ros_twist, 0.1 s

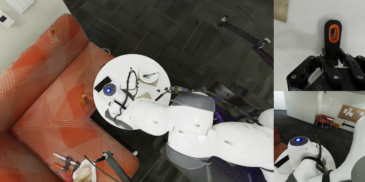R 618 207 22, 0 1 -100, 12 99 0, 35. Camera 414 239 998, 15 -18 -97, -77 -64 0

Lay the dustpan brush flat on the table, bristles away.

twist: {linear: {x: 0.000, y: 0.000, z: 0.000}, angular: {x: 0.00, y: 0.00, z: 0.00}}
gripper: {position: 0.006}
